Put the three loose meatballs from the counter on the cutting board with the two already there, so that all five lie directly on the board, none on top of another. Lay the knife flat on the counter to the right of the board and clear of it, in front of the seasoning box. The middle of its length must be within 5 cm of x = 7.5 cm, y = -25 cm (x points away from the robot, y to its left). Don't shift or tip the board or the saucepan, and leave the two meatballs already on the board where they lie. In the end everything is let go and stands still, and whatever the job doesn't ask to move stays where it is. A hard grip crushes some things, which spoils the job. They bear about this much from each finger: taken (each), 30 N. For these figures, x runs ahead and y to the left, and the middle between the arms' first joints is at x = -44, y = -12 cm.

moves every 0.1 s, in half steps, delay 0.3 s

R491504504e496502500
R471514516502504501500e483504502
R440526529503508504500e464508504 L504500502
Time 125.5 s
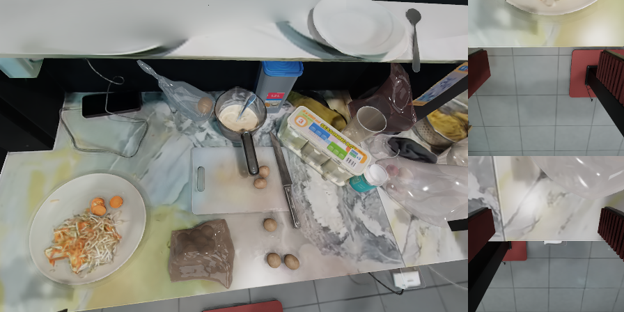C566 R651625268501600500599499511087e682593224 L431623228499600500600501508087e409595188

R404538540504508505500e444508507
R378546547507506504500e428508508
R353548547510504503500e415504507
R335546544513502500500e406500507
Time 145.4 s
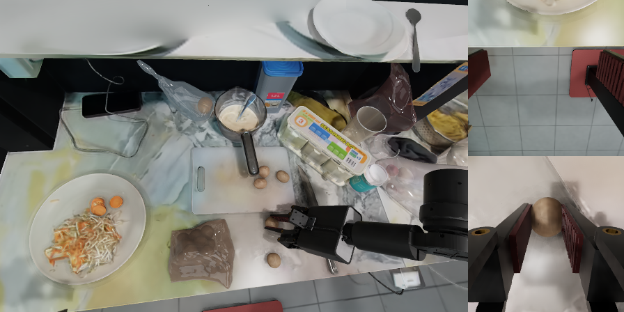C566 R541650271464591520548499588026e654572240 L431623228499600500600501508087e409595188

hold
hold
hold
R501498507
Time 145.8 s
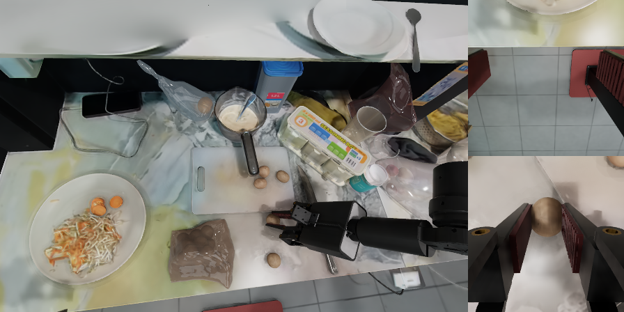C566 R541647272464591520548499588026e654571241 L431623228499600500600501508087e409595188

R503494515
R506496523
R506498528
R507500531
R506500528
R508500529
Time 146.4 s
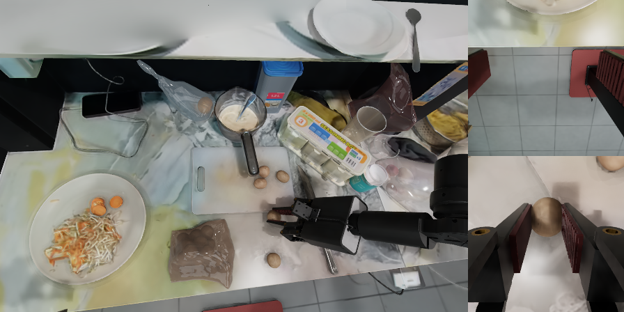C566 R542646275464591520548499588026e654570241 L431623228499600500600501508087e409595188

R506498528
R507500531
R503500520
R503506515
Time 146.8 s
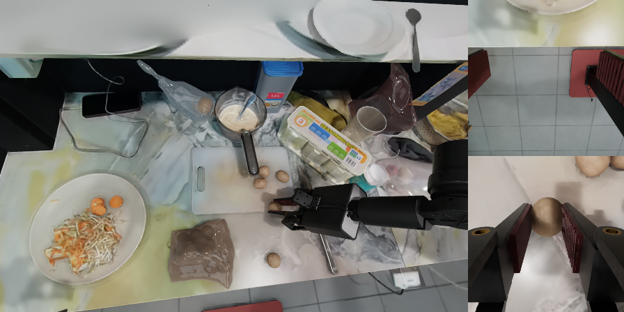C566 R543646281464591520548499588026e654569241 L431623228499600500600501508087e409595188

R503514515
R503512511
R503510508
R503512508
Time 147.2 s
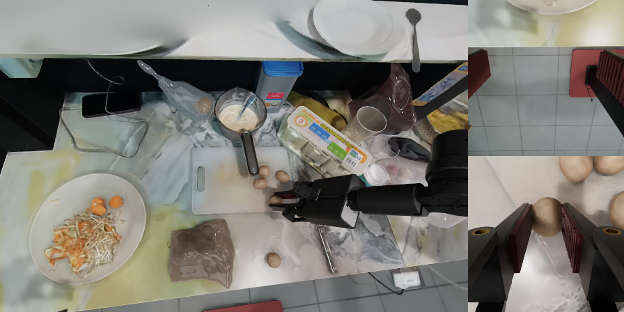C566 R544647285464591520548499588026e654569242 L431623228499600500600501508087e409595188

R502512505
R501512503
R500508500500500500516
R500504500500500500516
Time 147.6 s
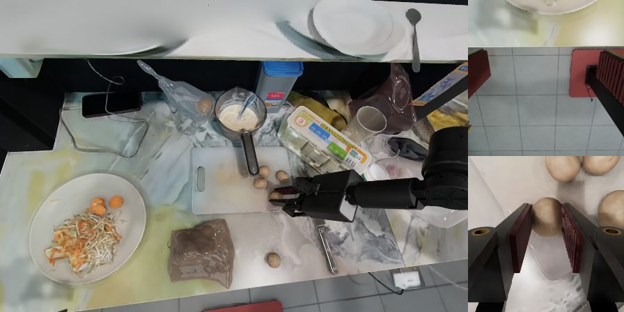C566 R545648288464591521548499588026e654569241 L431623228499600500600501508087e409595188

R498498499500500500516
R500496500500500500506
R503486499500500500509
R505476498500500500507
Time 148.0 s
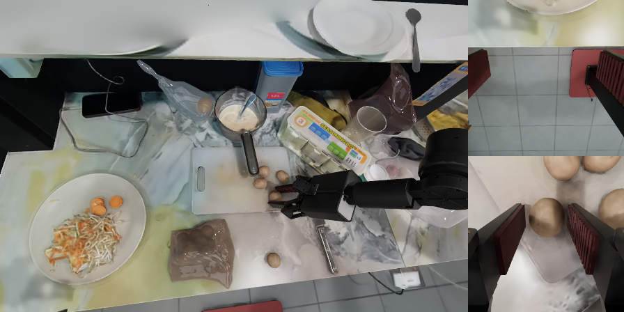C566 R545649288464591521548499588041e654570241 L431623228499600500600501508087e409595188

R506472497500500500506
R506472497
R506472497
R504484500
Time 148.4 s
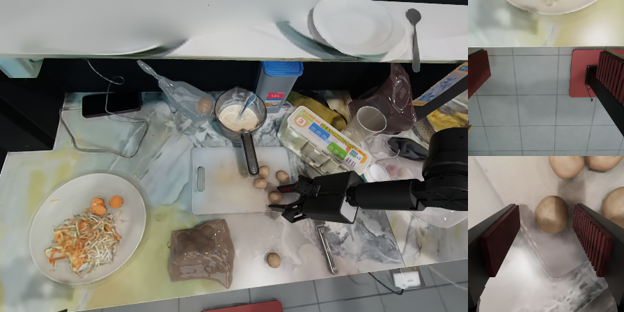C566 R545647286464591520548499588050e655569242 L431623228499600500600501508087e409595188

R502496501
hold
hold
R496500482e501506498
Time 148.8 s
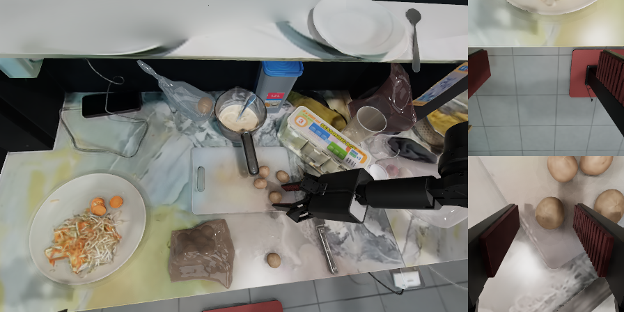C566 R546643286464591520548499588050e656567242 L431623228499600500600501508087e409595188

R486504436498498499500e497516492
R473504387e490528486
R472502355e485536481
R475494349e483538480
R483488374504498502500e483532480
